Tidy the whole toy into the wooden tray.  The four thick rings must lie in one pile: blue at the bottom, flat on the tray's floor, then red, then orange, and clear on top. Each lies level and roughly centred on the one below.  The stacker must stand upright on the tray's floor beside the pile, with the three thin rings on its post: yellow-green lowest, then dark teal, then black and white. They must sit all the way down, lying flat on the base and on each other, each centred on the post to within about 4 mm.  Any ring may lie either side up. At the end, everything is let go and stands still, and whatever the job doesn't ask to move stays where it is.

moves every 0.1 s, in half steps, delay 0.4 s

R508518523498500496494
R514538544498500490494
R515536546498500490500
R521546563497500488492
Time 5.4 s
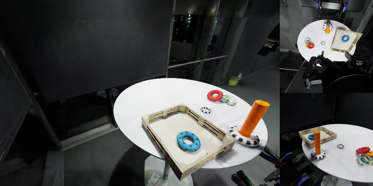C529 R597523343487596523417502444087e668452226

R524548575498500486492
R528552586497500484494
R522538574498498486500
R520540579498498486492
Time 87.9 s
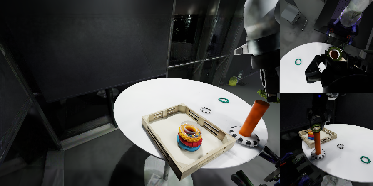C529 R614560336532592478440502420066e651444260

R500494496
hold
hold
hold
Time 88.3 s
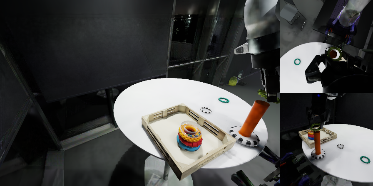C529 R613559335530592477439500421066e651444259

hold
R502510504503502501490
R502518504507502501490
R503528505511502504490
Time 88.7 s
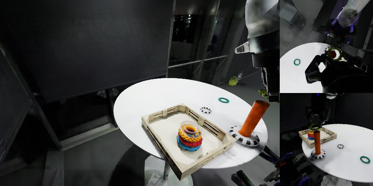C529 R613558334530592476439500421066e651444259

R502536508513504505490
R502536510513502505490
R504534509511502504490
R502526514508500498490
R500520518505500496490
R497516521500500491490
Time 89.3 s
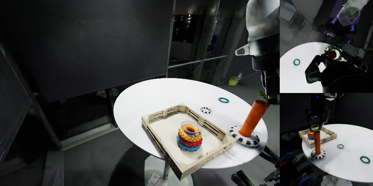C529 R613562334529593478438501422066e652444258

R493518523495500485490
R494518525489498477490
R497518526483498468490
R498520528480498463490
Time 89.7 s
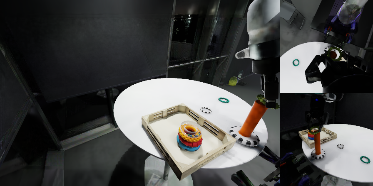C529 R613564333529593478437501422066e651444260

R498524528478498462490
R497530526478498464490
R497538526479496466490
R496558524485496474490
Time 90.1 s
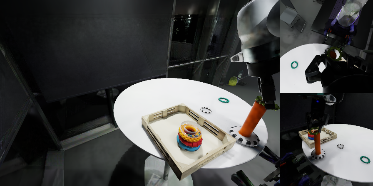C529 R613565333537588472438501422066e646445265

R498578523491498480490
R496608524494498487490
R493638523497498493490
R491646522
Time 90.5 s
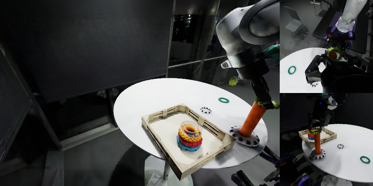C529 R613565334550578463438502421066e639447274

R491646518
R492642515
R492662515
R490648516e449542570
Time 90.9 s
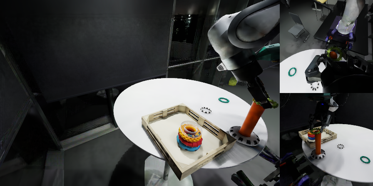C529 R613565335553576462438504421067e635449278

R491646518
R500500500500500500490
R500500500
R500488500
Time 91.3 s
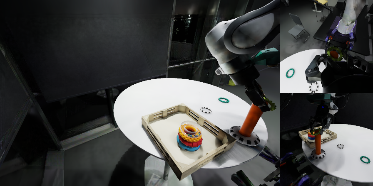C529 R613569335555574461438504421065e633450281

R500488500
R500490500
R500494500
hold
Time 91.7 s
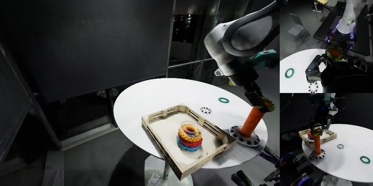C529 R613569335555574461439504421063e633450281

hold
hold
hold
R499498503497500499515
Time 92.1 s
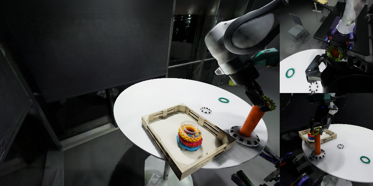C529 R613568335555574461438504421063e634450281

R499498507496500500515
R498500510490500498515
R495500513486500498509
R496506515479500497500
R495512518474500497500
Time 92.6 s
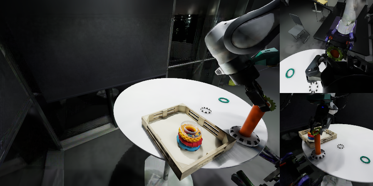C529 R613568334555574460438504421069e633450281

R496518520470500497500
R496520520467500496500
R496522520467500496500
R496522520467500496500
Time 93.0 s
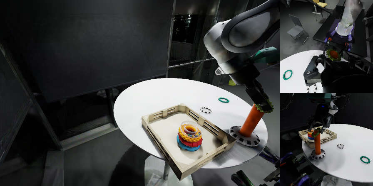C529 R613566333556570456439499421078e632451283

R495522518469500495500
R495522518469502495500
R495522518469502495500
R497522517470502497500
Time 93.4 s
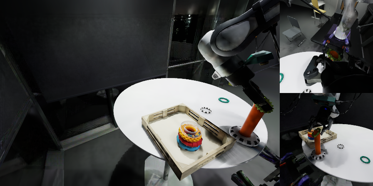C529 R613567333557562446439489422078e628455290

R497522517474502497500
R495520518479500499500
R495516518487500500500
R495512518491500500500
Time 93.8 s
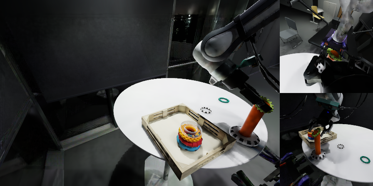C529 R613568333559552438438479424078e624460296

R496510515
R496510515
R498510514
R499512512
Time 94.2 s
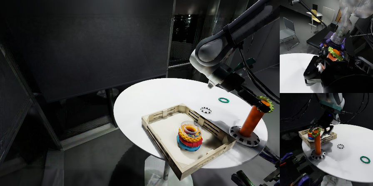C529 R613570333559547435438474426078e622464300

R500510509
R500506504
hold
hold
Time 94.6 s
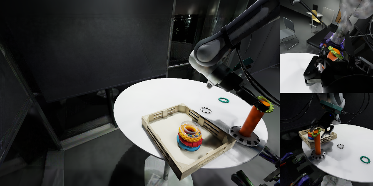C529 R613570334559546434438473426078e621465302

hold
hold
hold
hold
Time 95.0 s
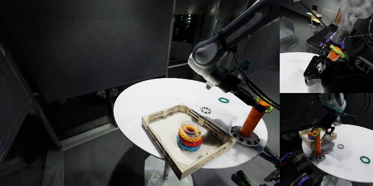C529 R613571335559545433438473427078e621466303

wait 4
R497496495502500499506
R494496492502500499506
R493494490510504502509
R493494490517508503500
R497496493527514505500
R500500496537520507500
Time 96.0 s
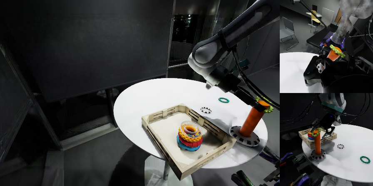C529 R612571335559546433438473427084e621466303

R505502496544522508500
R509500496545524507500
R510500493546524509500
R511502490546526509500
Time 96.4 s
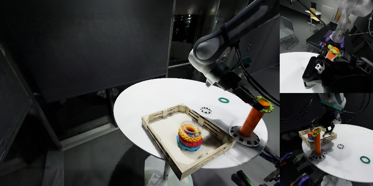C529 R610569335555552435435477427088e623463299

R511504490546526509500
R513504490546526509500
R510504489546526509500
R510504489546526509500
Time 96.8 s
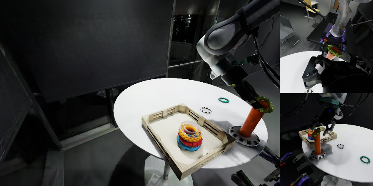C529 R610568336546567442429489431088e629456291

R509504487546526509500
R509504487545524510500
R509504487545524510500
R512502488546524509500
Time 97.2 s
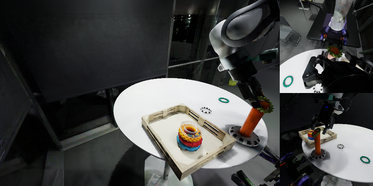C529 R611568337537580452422499438088e636450281

R513504490546524509500
R515502490548522508500
R515502490548522508500
R515502490547520506500
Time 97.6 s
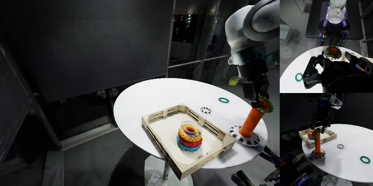C529 R610568336528589465415507448088e644446270

R513502490540516505500
R512504492532512502500
R511504495522508500500
R511506499515504499500
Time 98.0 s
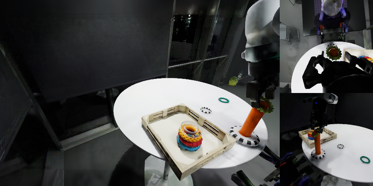C529 R610568335521595479409511459088e651444260

R511506504511502499500
R510506506508500498500
R508506507508500498500
R507506506505500497500
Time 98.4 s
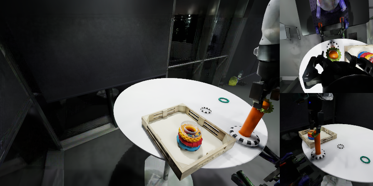C529 R611567333518598490407513467088e656444251

R505504502504500498460
R503502501502500499460
R501500502500500500460
R500498500500500500460
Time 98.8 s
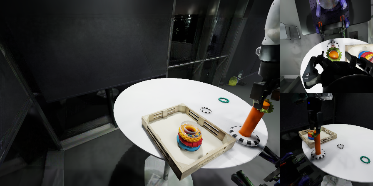C529 R612568334518598493407515467088e657445250

R500498500500500500460
R500498500500500500460
R500498500500500500460
hold
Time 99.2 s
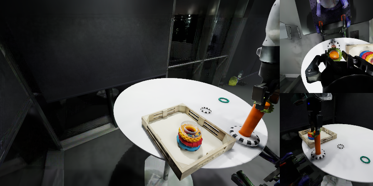C529 R612568334518598494407515467065e657445250

hold
hold
hold
hold
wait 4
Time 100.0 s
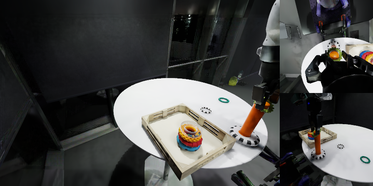C529 R612568334518598494407515468065e657445249

R500498500490500498490
R499496503483500497490
R498490505471500496490
R492488511463500496490
R486492518457500498490
R483498521454500497490
R484504523457500498490
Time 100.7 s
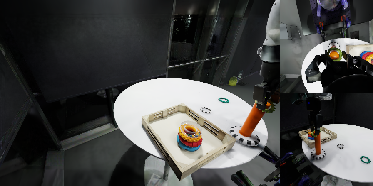C529 R613567333520598491407516467065e656444251

R483506521457498498490
R484508517460498499490
R484510514460500499490
R484510512462500498490
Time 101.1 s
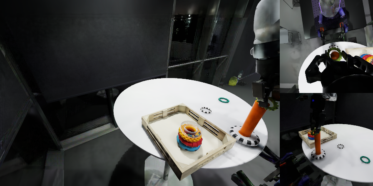C529 R613565334523594475407513466065e651444259

R484510512462500500490
R484512512462500500490
R485514511462500500490
R485516511462500500490
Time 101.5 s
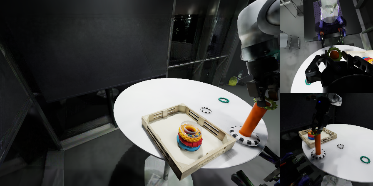C529 R613566334525588460407510464065e645445269

R485518510464500499490
R483516510470502501490
R483514510474502501490
R485508510481502502490
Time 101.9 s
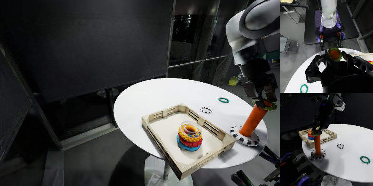C529 R614567334527581448408507462065e640448278

R485504510486502504490
R484500508489502505490
R486498507492502506490
R487498506492502506490
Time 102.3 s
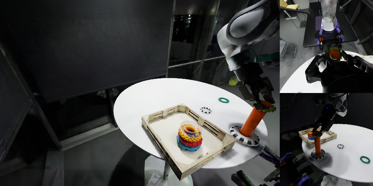C529 R613569335529574440408505462065e637451285

R490500507493500503490
R494502505
R495504503
R496504500
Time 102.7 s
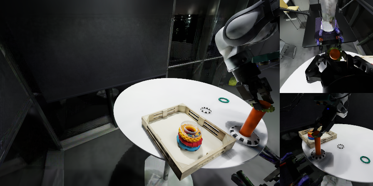C529 R612569335527573438407503462065e635452287

hold
hold
R499496498
R502496499
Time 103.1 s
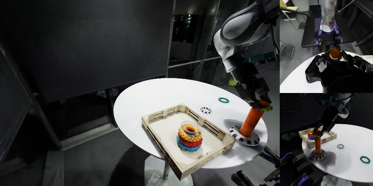C529 R612569336527572436407501462065e634453289

R502496499
R502496499
hold
hold
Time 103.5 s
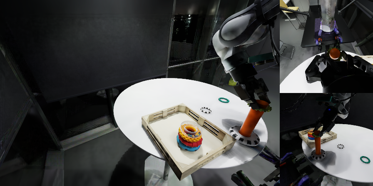C529 R611569336527572436408501462065e634453290

hold
R501520497
R499542498
R498572496
R496602497
R496596497
R496602497
R496606500
R496594500
R495600498
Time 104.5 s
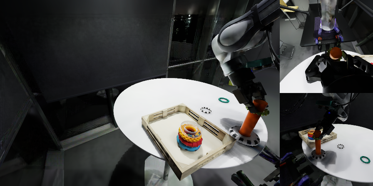C529 R611577336528572436408501462065e632455292

R495606498
R495590498
R497582495
R497574495
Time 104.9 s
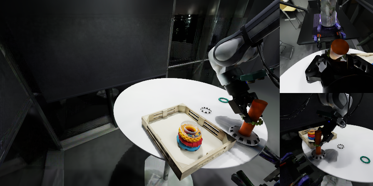C529 R611588336528571436408502462065e629459297

R496558495
R495548494
R493534494
R494526496503500505490
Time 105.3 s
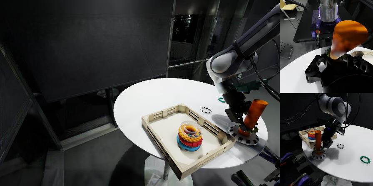C529 R612599335528571436408503462065e626463302

R494520496503500505490
R494518496
R495518494501500506517
R495518494500500504517
